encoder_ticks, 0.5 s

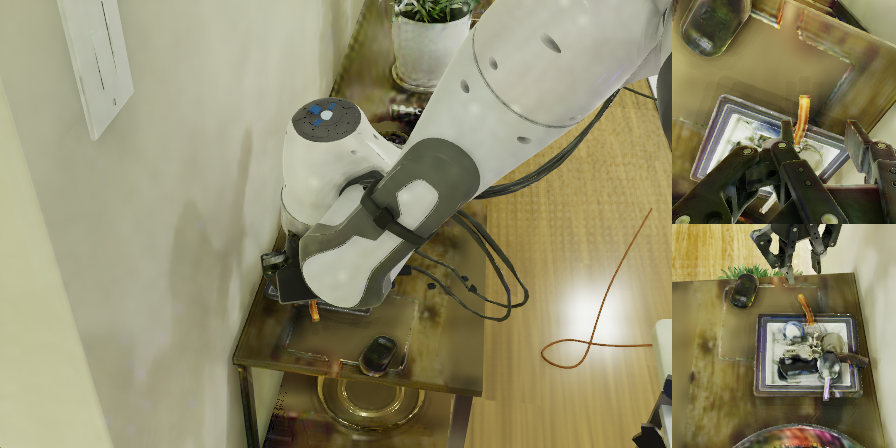R joints 11 39 -29 -115 12 160 47, 606 -234 90, 11 -26 -96, 94 35 1, 42. Camera 448 501 803, 13 -77 -62, -99 -17 0
2174,2494,1715,745,2187,3866,2582,42

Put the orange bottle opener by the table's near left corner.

2152,2521,1728,772,2221,3851,2565,42
